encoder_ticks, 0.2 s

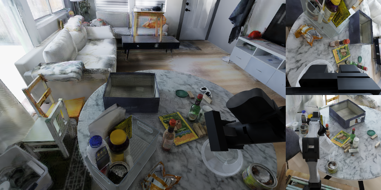R joints 17 98 89 -47 9 -41, 410 66 192, 57 0 -82, 67 -58 46, 5. Camera 378 444 583, 57 -55 -62, -66 -75 5
2241,3166,3057,1513,2155,1585,5

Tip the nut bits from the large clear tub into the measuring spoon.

2200,3163,3045,1608,1994,1689,0
